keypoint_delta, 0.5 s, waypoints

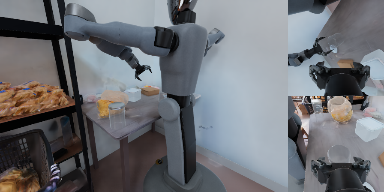R 199 305 1096, -61 71 -37, -52 0 86, 102. L 25 162 1036, 52 65 56, -80 60 4, 103. Camera 397, 0 30 95, 100 0 0

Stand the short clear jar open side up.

R482519490501499496497498503 L500500500500500500500500500
